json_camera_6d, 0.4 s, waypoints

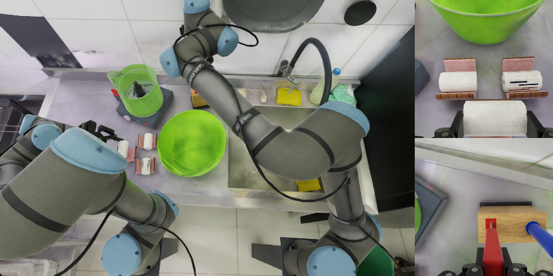R -47 -257 932, -5 38 92, 98 -15 11, 19. L -351 42 944, 72 27 64, 1 92 -39, 65. Camera 1223, 0 -39 -92
{"right": {"position": [-0.047, -0.257, 0.932], "rotation": [-0.180, -0.912, 0.369, 0.983, -0.149, 0.111], "gripper": 0.019}, "left": {"position": [-0.351, 0.042, 0.944], "rotation": [0.698, -0.288, -0.656, 0.010, 0.920, -0.393], "gripper": 0.065}}

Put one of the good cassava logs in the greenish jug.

{"right": {"position": [-0.048, -0.244, 0.958], "rotation": [-0.179, -0.913, 0.367, 0.983, -0.148, 0.112], "gripper": 0.000}, "left": {"position": [-0.351, 0.042, 0.944], "rotation": [0.698, -0.287, -0.656, 0.008, 0.919, -0.393], "gripper": 0.025}}
